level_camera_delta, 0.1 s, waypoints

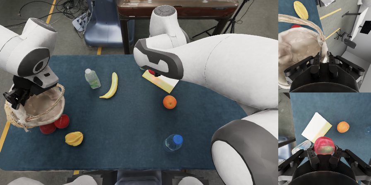R 73 664 433, 0 100 -1, 5 -1 -100, 66. L -461 540 203, -56 68 -47, -20 -67 -72, 21. Camera 854, -2 91 41, 100 2 0

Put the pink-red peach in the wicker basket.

R501500500500500500461 L563498509499487458479
